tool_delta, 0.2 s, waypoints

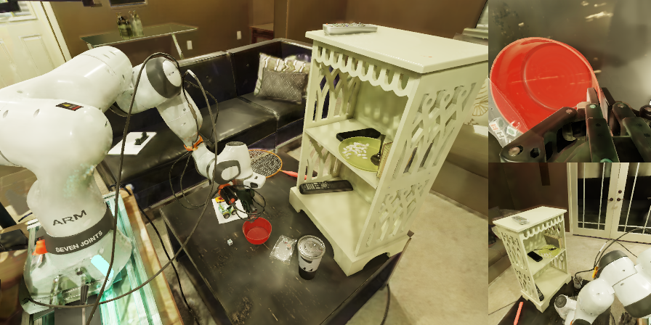R -1 844 761, 15 97 -21, -39 26 88, 5. Camera 895, -2 58 81, 100 4 0

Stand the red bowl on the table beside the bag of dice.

R503500501499500501496
